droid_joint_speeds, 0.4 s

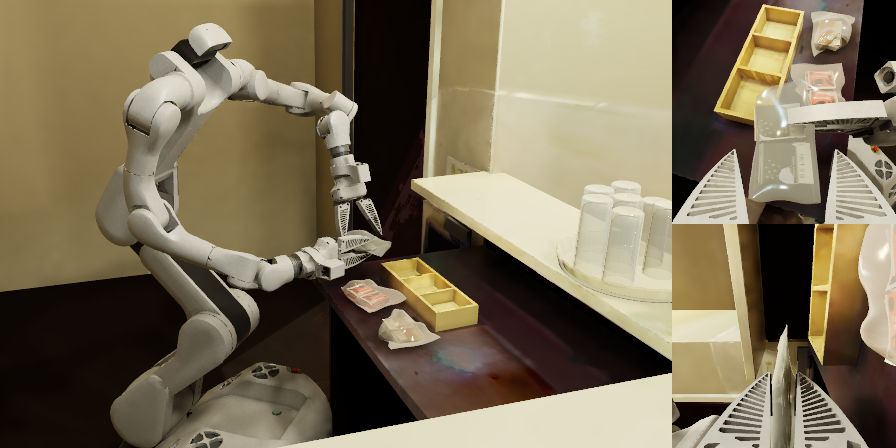R joints -71 4 -4 -95 65 -50 25, 414 139 114, 56 83 0, 0 0 -100, 31. L joints 46 74 11 -138 -110 68 40, 381 184 121, 34 -24 -91, -58 -82 0, 119. Camera 973 -1670 870, -32 88 -34, 94 34 0

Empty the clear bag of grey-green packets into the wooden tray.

[0.00, 0.00, 0.00, 0.00, 0.00, 0.00, 0.00, 0.77, 0.58, 0.13, -0.92, -0.19, -0.28, -0.02, -0.01, 0.00]
